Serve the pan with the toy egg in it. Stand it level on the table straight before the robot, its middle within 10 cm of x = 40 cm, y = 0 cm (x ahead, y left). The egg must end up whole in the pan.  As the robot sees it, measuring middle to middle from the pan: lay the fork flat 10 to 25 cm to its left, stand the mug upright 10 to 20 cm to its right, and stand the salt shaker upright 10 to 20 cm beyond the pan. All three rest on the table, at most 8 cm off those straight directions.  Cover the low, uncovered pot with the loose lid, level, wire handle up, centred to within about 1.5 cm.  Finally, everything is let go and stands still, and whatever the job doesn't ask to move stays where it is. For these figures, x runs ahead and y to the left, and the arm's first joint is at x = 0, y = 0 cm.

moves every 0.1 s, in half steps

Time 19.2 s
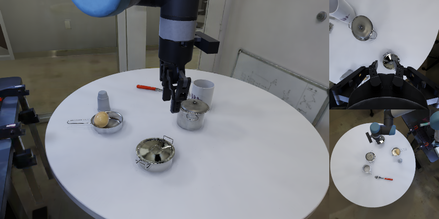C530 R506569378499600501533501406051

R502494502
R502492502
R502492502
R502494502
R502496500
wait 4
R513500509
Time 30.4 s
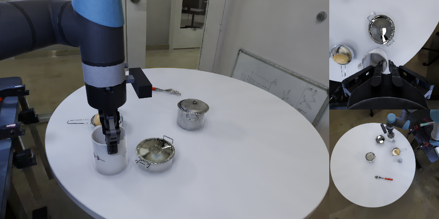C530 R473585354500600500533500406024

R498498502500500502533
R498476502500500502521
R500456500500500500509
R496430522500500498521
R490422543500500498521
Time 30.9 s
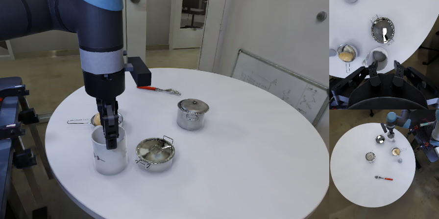C530 R472579355500600501533501406052

R491444539500500500520
R498474518500500500508
R502498502
hold
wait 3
R501500518
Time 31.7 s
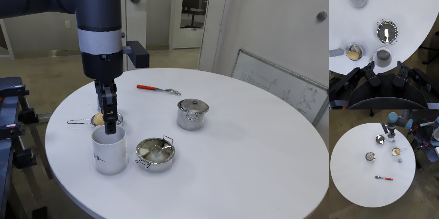C530 R471572359500600501533501406072

R501508562
R498518623
R485528676
R463534710
R438538722
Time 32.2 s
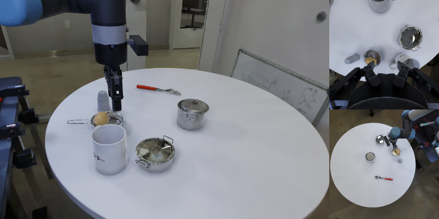C530 R468576392500600501533500406072

R418540716
R408536690
R412530648
R437520592
R467512539
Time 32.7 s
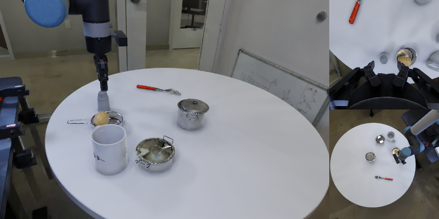C530 R451582427500600501533501406072

R489506509
R496504500
R498504500
R498504500
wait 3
R498512500
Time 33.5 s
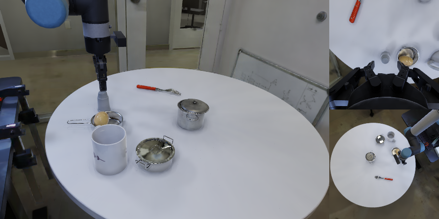C530 R451583427500600501533501406072

R498524500
R498534500
R500534502
R500524502
R500524502
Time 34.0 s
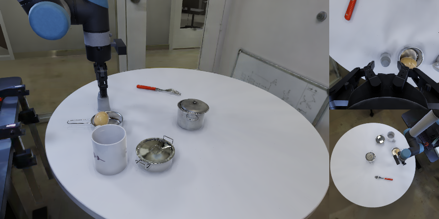C530 R450589428500600501533501406072

R500526500
R498534500
R498532500
R498524500
R500516500
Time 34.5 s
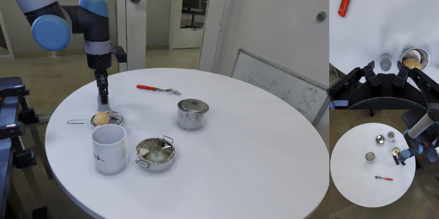C530 R450595428500600501533501406072

R500514500
R500510500500500500460
R500504500500500500460
R500496500500500500460
R500494500500500500460
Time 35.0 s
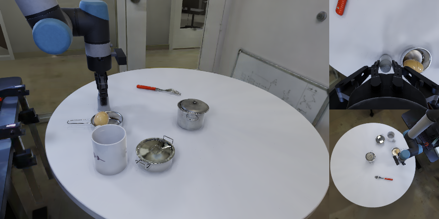C530 R450597428500600501533501406038

R502490502500500500460
R502490502500500500464
R502480502500500498464
R502474500500500498464
R524446494
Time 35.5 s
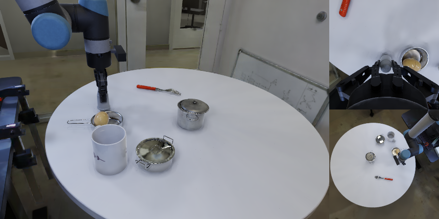C530 R450594428500600500533500406036

R545428486
R543440488
R521472492
R504496498
R504496498
R504496500
R504496500
R504496500
R502498500
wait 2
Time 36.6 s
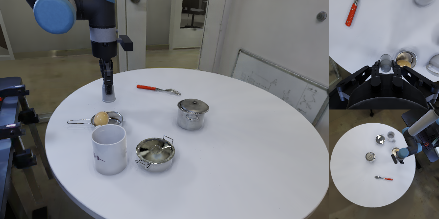C530 R456585426500600500533500406036

hold
R543502490
R635512463
R717522430
R700526423
R606518453
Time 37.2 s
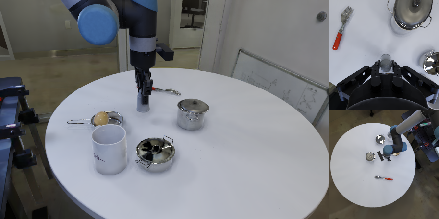C530 R487588416500600500533500406036

R527510486
R498504500
R498504500
R496504500
R498504500
R498504500
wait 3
R498514500
R498524500
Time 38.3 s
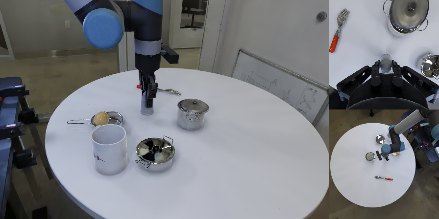C530 R489589415500600500533500406036

R498534500
R500526500
R500522500
R498518500
R500514500
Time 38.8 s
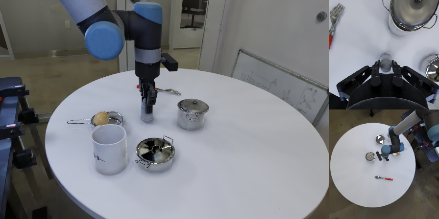C530 R489595415500600500533500406036

R500508500
R500502500500500500536
R500500500500500500536
R500498500500500500536
R500494500500500500528
